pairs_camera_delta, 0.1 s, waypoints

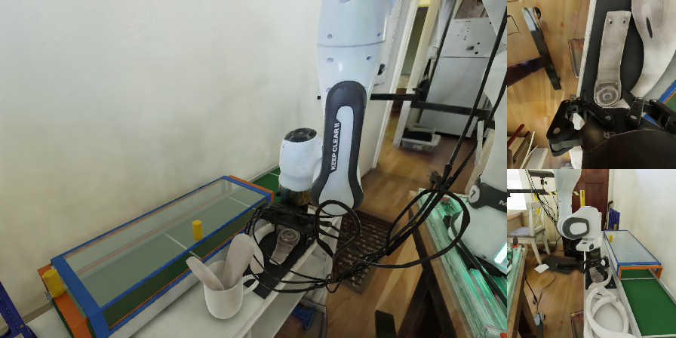R 112 205 739, 3 81 58, -90 -24 38, 87. Camera 514, 0 -91 -42

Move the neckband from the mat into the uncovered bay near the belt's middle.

position x=+5 y=-12 z=-9 rotation rx=-0.3 ry=+0.1 rz=-0.4 grip=+1
